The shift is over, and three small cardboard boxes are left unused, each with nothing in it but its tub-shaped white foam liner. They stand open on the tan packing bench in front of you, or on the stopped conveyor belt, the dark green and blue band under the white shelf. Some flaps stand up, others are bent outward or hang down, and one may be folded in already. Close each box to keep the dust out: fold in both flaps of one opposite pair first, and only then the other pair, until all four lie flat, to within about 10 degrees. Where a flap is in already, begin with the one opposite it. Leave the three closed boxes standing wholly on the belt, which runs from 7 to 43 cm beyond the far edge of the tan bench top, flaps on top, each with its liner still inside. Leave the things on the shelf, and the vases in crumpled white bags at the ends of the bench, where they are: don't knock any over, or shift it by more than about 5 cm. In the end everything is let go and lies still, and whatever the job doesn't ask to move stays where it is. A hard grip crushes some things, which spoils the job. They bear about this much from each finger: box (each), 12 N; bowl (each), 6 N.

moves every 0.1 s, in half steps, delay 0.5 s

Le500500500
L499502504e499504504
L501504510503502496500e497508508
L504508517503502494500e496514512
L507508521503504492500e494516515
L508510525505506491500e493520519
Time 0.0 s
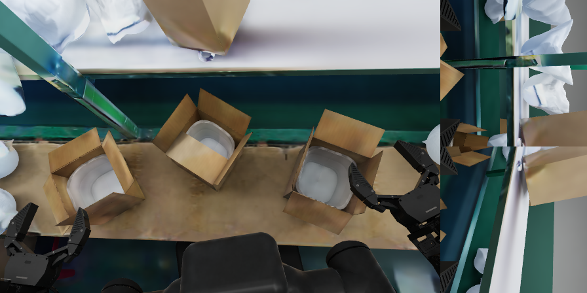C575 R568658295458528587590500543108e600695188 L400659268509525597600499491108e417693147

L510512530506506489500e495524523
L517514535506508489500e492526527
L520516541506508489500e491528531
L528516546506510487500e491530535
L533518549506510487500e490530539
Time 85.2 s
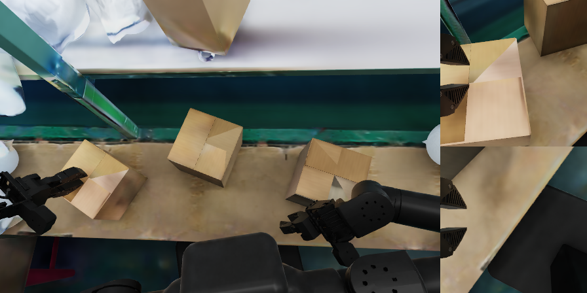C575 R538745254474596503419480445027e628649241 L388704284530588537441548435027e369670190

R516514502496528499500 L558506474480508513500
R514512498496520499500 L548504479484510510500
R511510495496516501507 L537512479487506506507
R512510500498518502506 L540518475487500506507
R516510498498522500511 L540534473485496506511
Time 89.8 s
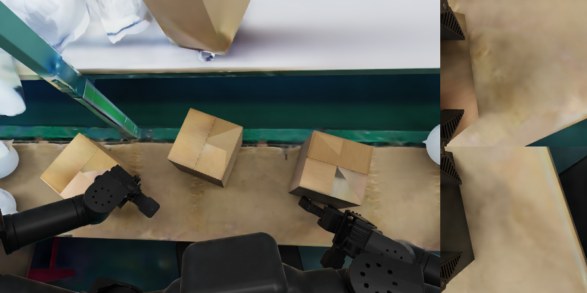C575 R563753271486590542408473529089e629639207 L396751276460592504441477423091e371640233

R514492544511492494500 L449490533499518518500
R514492544511492494500 L450490535500518516500
R514492546513492494500 L452492536498518514500
R512492546513492494500 L450490537498518514500
R512492544511492494500 L452490538498518516500
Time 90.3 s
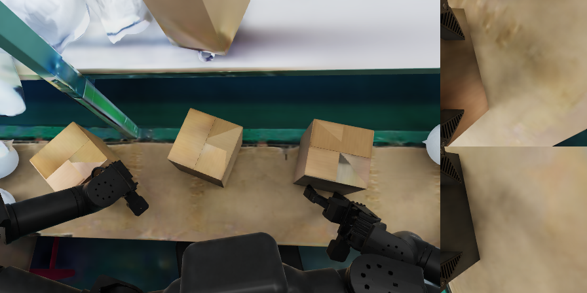C575 R568752281489586550405476521089e629640208 L383749283446584509434464434091e374636238

R510490546511490492500 L454490540498518514500
R510492546511490492500 L456492540498520512500
R509492548511490494500 L454492540498518512500
R510492546511490494500 L456490542498518512500
R507490548511492494500 L459490545500516512500
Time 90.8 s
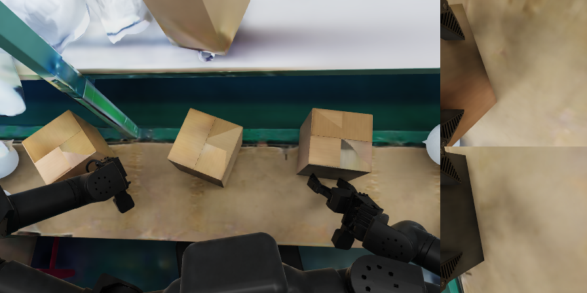C575 R572751292491581558403480513089e630641211 L371747292437576518429454447091e376633242

R506492545511492494500 L461492543501514510500
R503492547511494495500 L465494544501514506500
R501492547508496497500 L465494545501514506500
R499490548508496499500 L467492548503512505500
R497490548508498499500 L469492548503510505500e501508506
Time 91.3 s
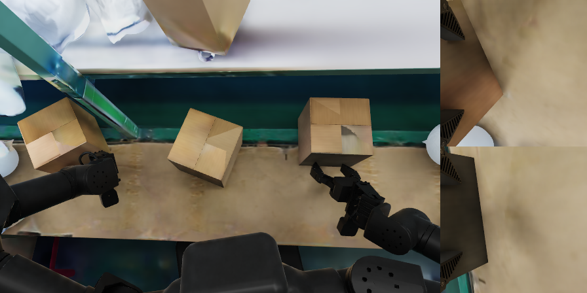C575 R575749303491576564401485504089e630643215 L360745303434569528426446460091e379630246

R499490546508500499500 L471492548504508503500
R497490546508500499500 L476494551506508501500
R499492546506498499500 L474492551506510503500
R497492546506498499500 L476494551504510503500
R497490548508498499500 L476492553504510501500
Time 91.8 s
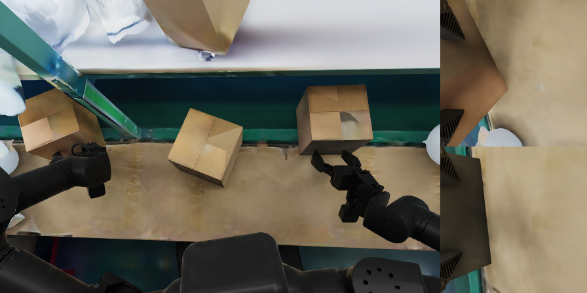C575 R576747314491572569401489499089e631646221 L352744315434565538425442468091e382630249

R497490546508498499500 L476492553506510501500
R497490546508498497500 L476492553506510503500
R497490548508498497500 L478494553504510503500
R497490548508498497500 L478492553506512503500
R499490546507498497500 L478490553506512503500
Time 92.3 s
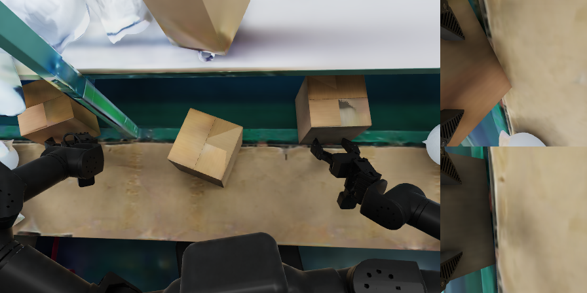C575 R576746325492568573401490498089e630648228 L345742327437563546423443473091e383632251

R497490546507498497500 L478494551506512501500
R497490546508498497500 L480492554506512503500
R497490546508498497500 L480492554506510503500
R497492546507498497500 L484492556506512501500
R495490548507498497500 L484492556508512503500
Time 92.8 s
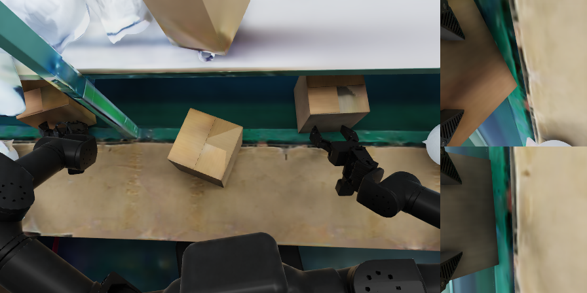C575 R576744335492563577400492496089e630650235 L340740340441560554421442478091e385635255

R495488548508498497500 L484492554508510503500
R497478504506498501500 L497484506496502499500
R499472464503498505500 L505474464488492498500
R503472450501500506500 L508470457488490496500
R500486470 L506482475494496497500
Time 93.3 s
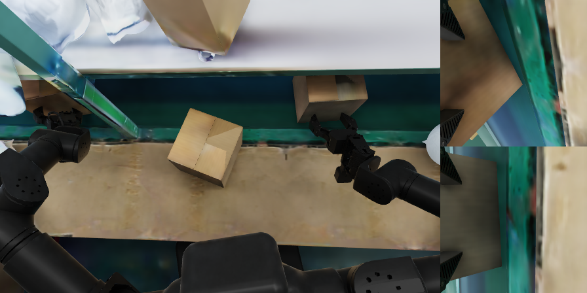C575 R576743346493559580400495495089e628651241 L335739354447556563420442484091e388639258

R499490476 L503486478494496499500
R498488473502498502500 L504488474494494499500
R500488472 L505484477494494499500
R499490478499500504500 L505488480494496497500
R499492482 L502490484
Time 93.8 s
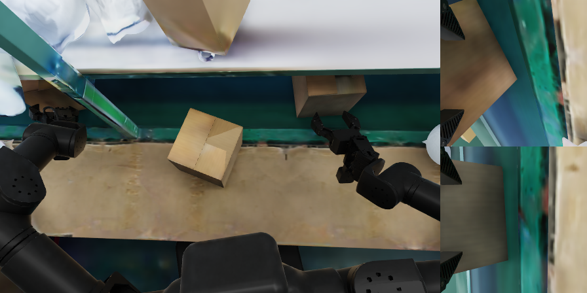C575 R576738344492556582400494495089e629650237 L335734352447560560420442486091e388636258

R500494486 L502492488498498500500
R498496488 L500496488
R498496488 L501494490498498500500
R498496488500498502500 L501494490496498499500
R497494490 L501494490
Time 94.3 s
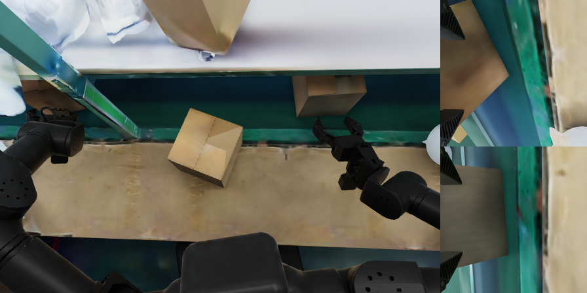C575 R577735339491555583401492494089e630649231 L336732347445563555420442486091e388631256

R499496492 L501494492498498500500
R499498494 L503496496
R499500496
R496500497
R496500497
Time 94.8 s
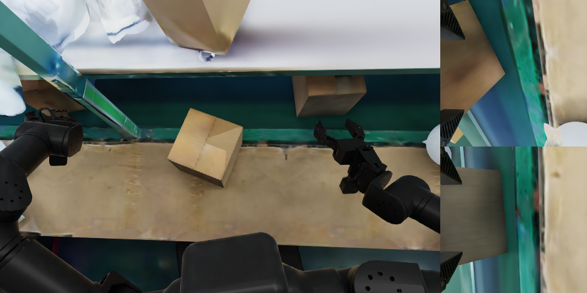C575 R577734336490555583401490494089e631648227 L336731344444565552420442486091e387629255

hold
hold
hold
hold
L507506495500500498500e496500497
L527524480497502492500e491498491
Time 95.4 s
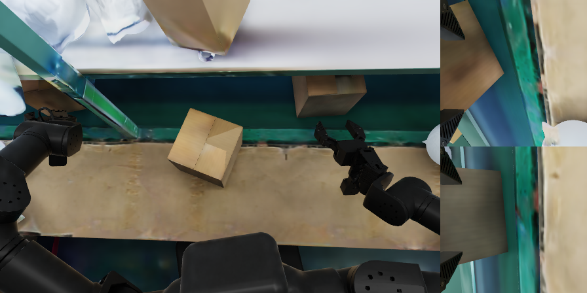C575 R577733335490555583401490494089e631648226 L336730343444565551420442486091e387628255

L556548460493504481500e484496482
L585566442488506472500e478494473
L618574426487510466500e473494466
L652572415486514460500e469494459
L679564407484516455500e468496455
L698548401486518454500e469500451
L715528398489522452500e469502449
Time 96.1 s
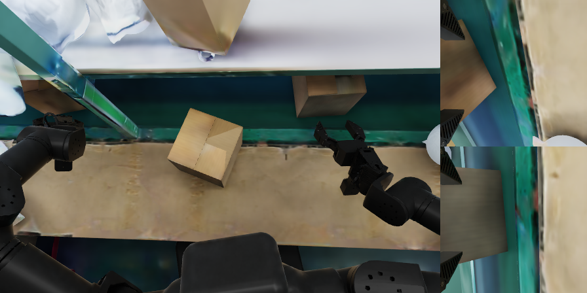C575 R576733335489555583401490494089e631648226 L344736337451572550415449490091e385627252

L719506394489524452500e471504449
L713484397490524454500e473506452
L698468401494524457500e476508454
L675458408496522461500e480508459
L643456422496518469500e484508467
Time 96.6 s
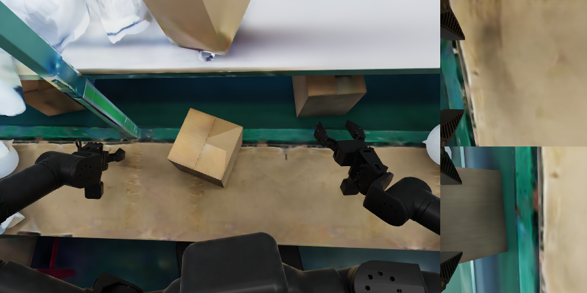C575 R576733335489555583401490494089e631648226 L386752314487589543402482507091e378627242

L604462438499514478500e489508476
L564476463500510486500e492504485
L526490486499504492500e497504493
L506496499
hold
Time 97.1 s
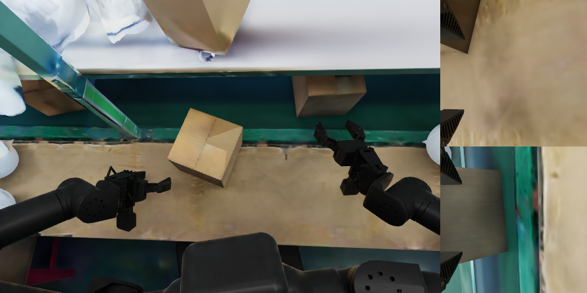C575 R576733335489555583401490494089e631648226 L434747289528589535405520526091e372628231

hold
hold
hold
hold
hold
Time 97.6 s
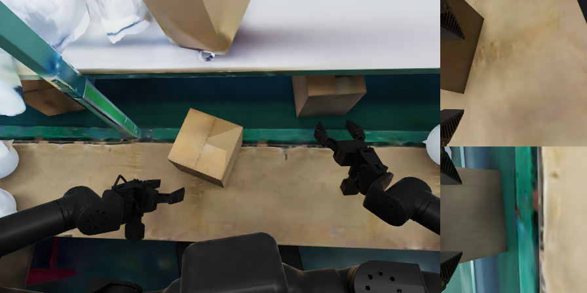C575 R576733335489555583401490494089e631648226 L445743282538587532409528531091e371629229

L524518503497504504500
L550534505493506507500
L560540503491508507500
L560540503493510505500
L562540505493510505500
L560540503491508507500
L542526506495506503500
L525514510
L520502531503500505500
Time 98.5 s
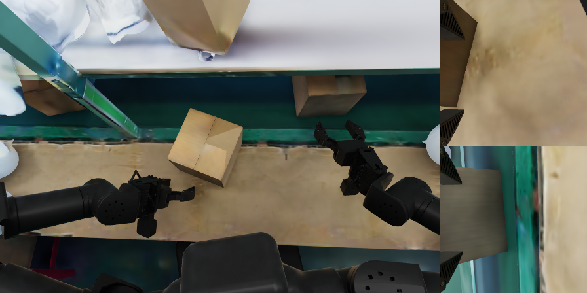C575 R576733335489555583401490494089e631648226 L454748283536589527409526533091e378629243

L525496552507500509500
L527492552505496505500
L525494538502490498500
L521496533503488496500
L522496531501490496500
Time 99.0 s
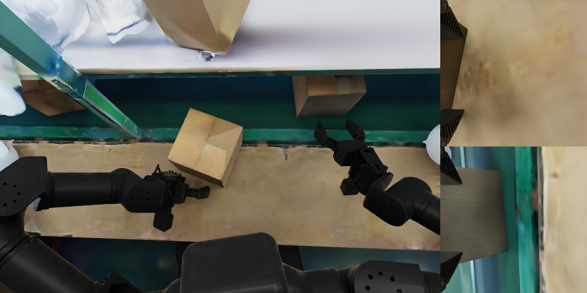C575 R576733335489555583401490494089e631648226 L464755285534592522410524536091e389632258

L522496531501490494500
L523496534503490494500
L522496531503490494500
L522496531501490496500
L517496533501488496500
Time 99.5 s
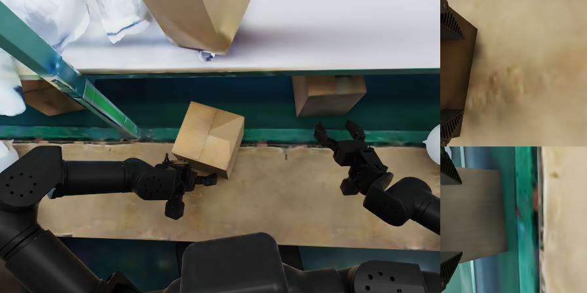C575 R576733335489555583401490494089e631648226 L469753296531591527407522530091e395632263

L519494535503488494500
L517496535503490494500
L519496533503490496500
L519496535503488494500
L517496535501488494500
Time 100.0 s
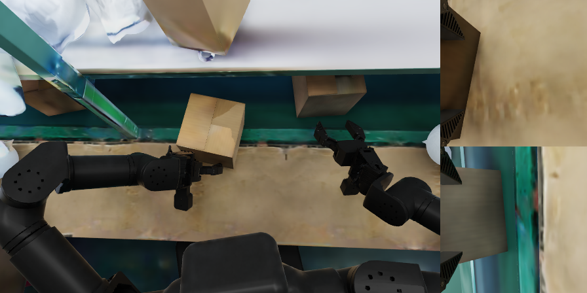C575 R576733335489555583401490494089e631648226 L474752304532590530406527521091e397634265

L513496534501490494500
L517494537503490494500
L515496535503488494500
L515496535503488494500
L511496538505492497500
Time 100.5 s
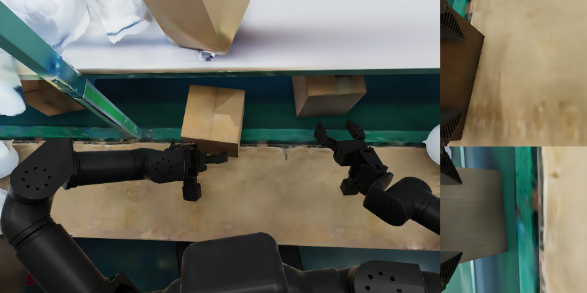C575 R576733335489555583401490494089e631648226 L478751312533588535405530512091e399636267

L508494544506494499500
L505494547508494499500
L505492547508494497500
L506494545508494497500
L505494547508494499500
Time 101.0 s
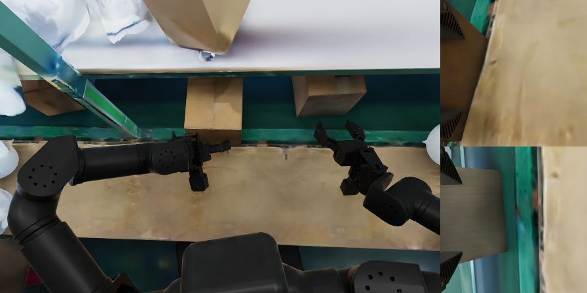C575 R576733335489555583401490494089e631648226 L481750321533585540406535503091e401639269

L508494546508496499500
L508494546508494499500
L506494545508494499500
L506494545508494499500
L503494547508494497500
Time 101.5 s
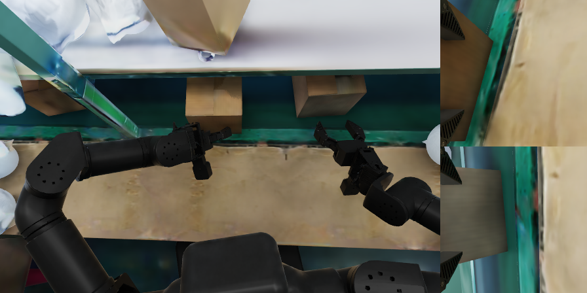C575 R576733335489555583401490494089e631648226 L481748333532582548407536500091e404640270

L506494545508496497500
L506494545508494499500
L507492548508494499500
L508484501498500498500
L506476460490504499500
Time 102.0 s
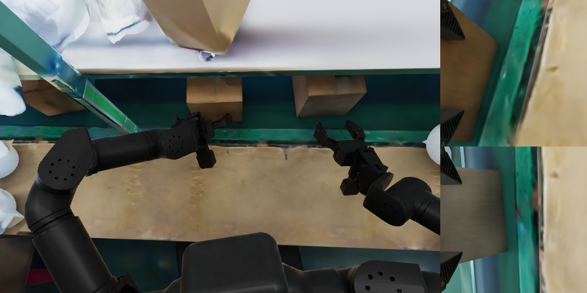C575 R576733335489555583401490494089e631648226 L482746345529578555407537498091e408642272

L505472450490504499500
L506480473
L504488474496504499500
L504488472494504499500
L503484476494502499500
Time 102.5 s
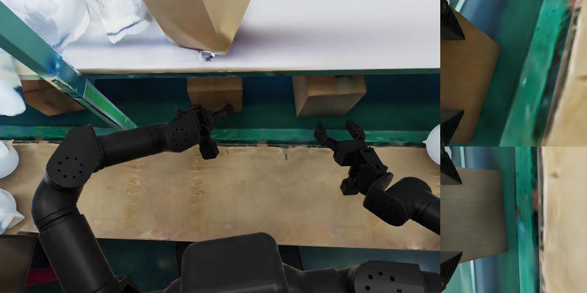C575 R576733335489555583401490494089e631648226 L482744351529576558408538496091e410643273

L505486480
L503490482498502500500
L502494484496502499500
L502494488
L501492490
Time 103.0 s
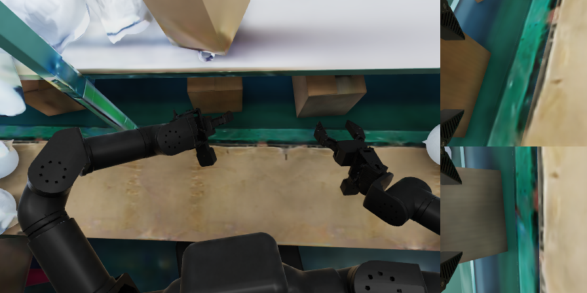C575 R576733335489555583401490494089e631648226 L483740343531579553408539496091e406638271

L501494490498502502500
L503494490
L503494494e494504497
L503496494e494506497
L503500496
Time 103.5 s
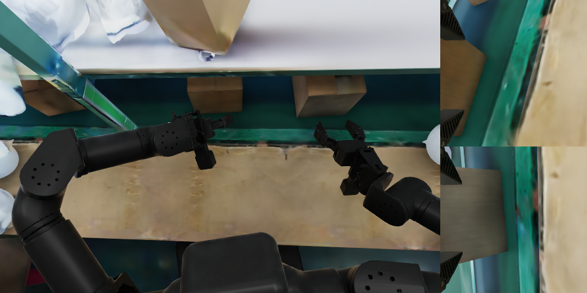C575 R576733335489555583401490494089e631648226 L483738339532580550408539496091e404637270

L503502496
hold
hold
hold
hold
